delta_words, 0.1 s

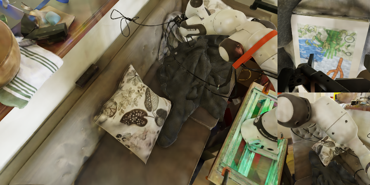R 358 998 1042, 12 91 41, -60 -26 76, 87. Camera 1188, 0 89 45, 100 0 0

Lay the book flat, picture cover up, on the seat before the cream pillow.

R right 2 down 4 away 2 tipaway 0
